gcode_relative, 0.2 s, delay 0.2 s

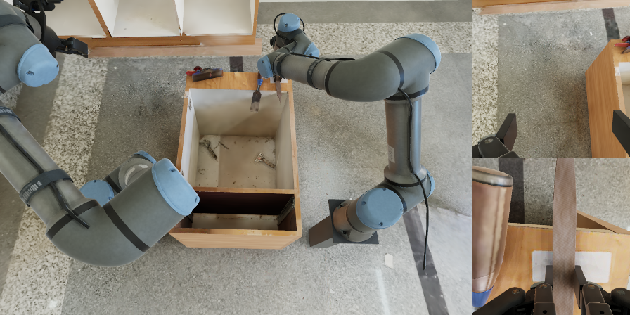R 642 -172 16, -1 -1 -100, 7 -100 1, 21. L 377 495 423, 47 -1 -88, 1 -100 2, 88. Camera -214 10 1065, 40 0 -92, 2 -100 1

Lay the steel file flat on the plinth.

T1 G91 G1 X0.0 Y0.1 Z-1.0 A0.0 B0.0 C0.0 S0.0
